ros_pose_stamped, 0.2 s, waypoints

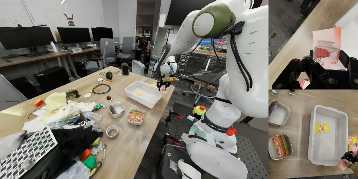R 367 -301 117, -2 3 -100, 80 60 0, 58. Camera 276 507 657, 37 -72 -59, -87 -48 3
pose: {position: {x: 0.3673, y: -0.3015, z: 0.1168}, orientation: {x: -0.449, y: -0.893, z: -0.008, w: 0.016}}
gripper: {position: 0.0583}

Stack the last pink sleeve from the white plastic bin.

pose: {position: {x: 0.3748, y: -0.3125, z: 0.1118}, orientation: {x: -0.441, y: -0.898, z: 0.002, w: 0.001}}
gripper: {position: 0.0456}
